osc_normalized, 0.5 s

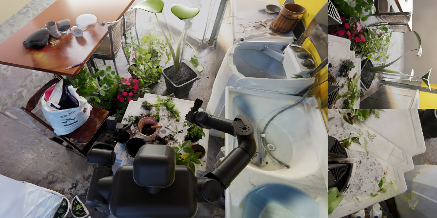R 532 -256 112, 36 -17 -92, -45 -89 -1, 11. L 476 221 258, 94 -16 -29, -17 -99 0, 94. Camera -151 -20 1257, 57 -2 -82, 1 -100 3

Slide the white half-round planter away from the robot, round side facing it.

[0.071, -0.050, 0.061, -0.003, 0.015, -0.243, 1.00, 0.000, 0.000, 0.000, 0.000, 0.000, 0.000, -1.00]
